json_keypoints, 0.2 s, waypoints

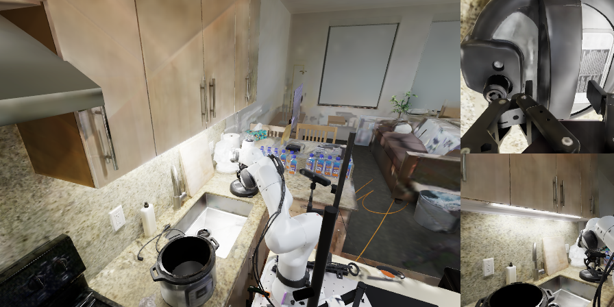R 436 -695 240, 11 -13 -98, 75 66 0, 60. Camera -11 709 1081, 34 -86 -39, -93 -37 0
{"arm": {"points": [422.8, -679.7, 358.5, 406.2, -721.8, 240.4, 466.6, -668.9, 240.3]}}

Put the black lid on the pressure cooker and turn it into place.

{"arm": {"points": [422.1, -680.0, 358.5, 422.4, -707.4, 240.3, 449.3, -683.9, 240.4]}}
